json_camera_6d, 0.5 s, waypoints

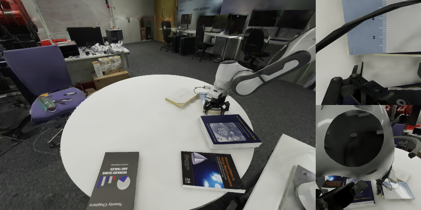R 362 66 822, 2 83 56, 99 7 -14, 87. Camera 562, -3 -80 -60
{"arm": {"position": [0.362, 0.066, 0.822], "rotation": [0.155, -0.560, 0.814, 0.988, 0.070, -0.140], "gripper": 0.087}}

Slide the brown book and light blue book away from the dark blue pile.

{"arm": {"position": [0.360, 0.042, 0.848], "rotation": [0.247, -0.553, 0.796, 0.969, 0.119, -0.219], "gripper": 0.087}}
